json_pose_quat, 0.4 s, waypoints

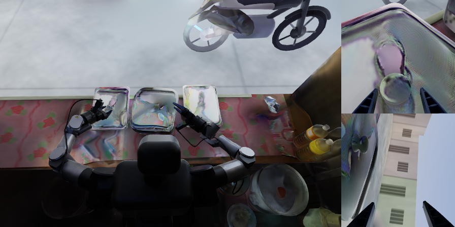R 507 -121 216, 69 73 -4, -9 14 99, 59. L 561 347 92, 72 -46 -52, -55 -83 -2, 51. Camera -139 -49 1292, 48 -3 -88, -3 -100 2
{"right": {"position": [0.507, -0.121, 0.216], "rotation": [0.309, 0.209, 0.690, 0.620], "gripper": 0.059}, "left": {"position": [0.561, 0.347, 0.092], "rotation": [0.131, 0.834, -0.256, 0.470], "gripper": 0.051}}

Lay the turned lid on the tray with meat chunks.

{"right": {"gripper": 0.060}, "left": {"position": [0.529, 0.370, 0.163], "rotation": [0.127, 0.833, -0.258, 0.473], "gripper": 0.060}}
